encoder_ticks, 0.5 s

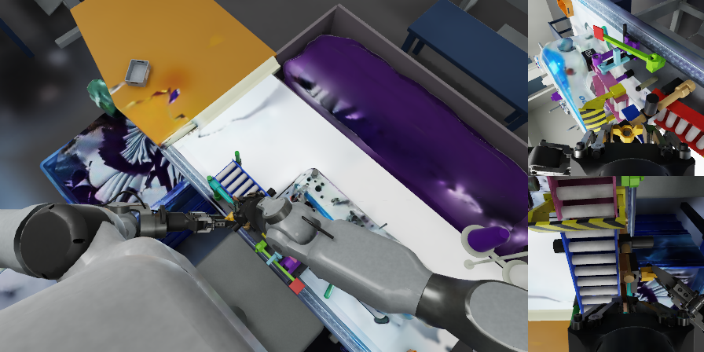R joints 31 75 -90 114 -89 27 -14, 262 205 190, 0 59 -81, -100 -2 -1, 8. L joints 133 -44 -34 -124 102 6 -18, 214 183 155, 74 -54 -41, -1 60 -80, 42. Camera 137 -34 1086, 24 25 -94, 73 -69 0
2402,2907,1029,3345,1041,2358,1888,8,3565,1549,1659,638,3213,2115,1839,42

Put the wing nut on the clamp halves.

2402,2907,1028,3344,1040,2357,1891,0,3576,1549,1649,637,3210,2114,1832,56
